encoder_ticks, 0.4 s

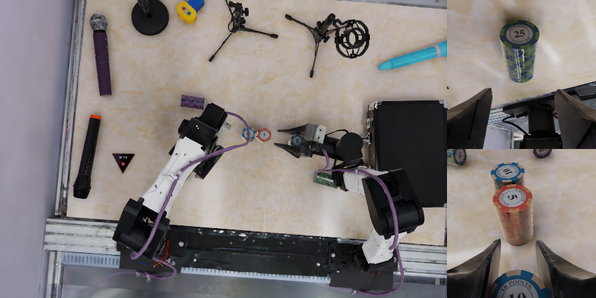R joints 18 119 36 75 -61 -6, 323 -41 48, 17 98 -7, 98 -17 -4, 34. L joints -25 101 74 -73 -1 8, 226 213 80, -16 9 -98, -54 -84 1, 66. Camera 217 116 1281, 5 0 -100, 7 -100 0
2255,3402,2459,2897,1348,1981,34,1766,3203,2894,1222,2033,2134,66

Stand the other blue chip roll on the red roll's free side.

2262,3426,2477,2907,1360,1974,27,1766,3203,2894,1222,2033,2134,66
